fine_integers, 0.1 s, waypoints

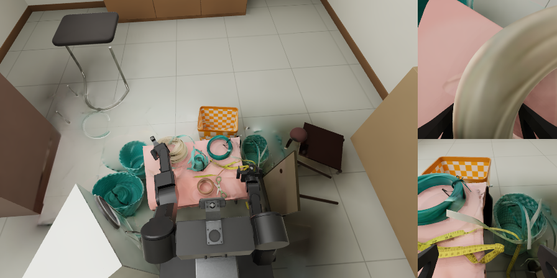R 442 -230 104, 93 -1 -37, -2 -100 -3, 99. L 619 314 37, 35 21 -91, 51 -86 0, 60. Camera -161 7 1383, 54 -1 -84, -6 -100 -3
44239,-23008,10362,-25902,545,-17649,9929,61874,31429,3728,-28593,-7907,-6129,6042

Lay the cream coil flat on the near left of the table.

44239,-23008,10362,-25902,545,-17649,9929,61917,31619,3823,-28624,-7881,-6163,0
